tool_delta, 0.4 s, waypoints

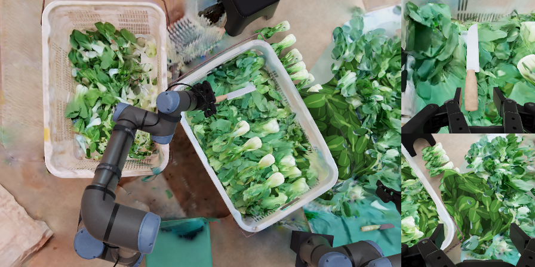R 832 1291 -180, 4 88 48, 99 1 -10, 88. L 245 1551 131, 66 75 10, 33 -18 -93, 47. Camera 1896, 12 99 0, 99 -12 0

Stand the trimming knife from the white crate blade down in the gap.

L476494550508488505501
